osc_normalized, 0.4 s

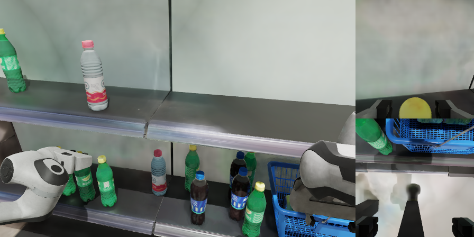R 326 -254 307, -1 0 -100, 1 -100 0, 78. L 531 565 234, 90 -11 -41, -12 -99 0, 45. Camera -120 15 774, 87 20 -45, 22 -98 0

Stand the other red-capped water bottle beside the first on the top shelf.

[0.000, 0.000, 0.000, 0.000, 0.000, 0.000, -1.00, 0.054, -0.050, 0.126, 0.042, -0.035, -0.064, -0.58]
